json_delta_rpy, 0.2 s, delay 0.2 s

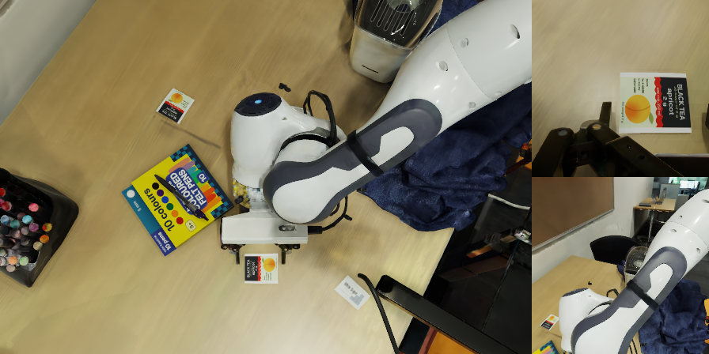R 599 342 19, -27 51 -82, 88 47 0, 81. Camera 538 436 980, 13 -24 -96, -88 -47 0

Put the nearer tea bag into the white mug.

{"arm": {"position": {"x": 0.0, "y": -0.1, "z": -4.7}, "grip": 0.91}}
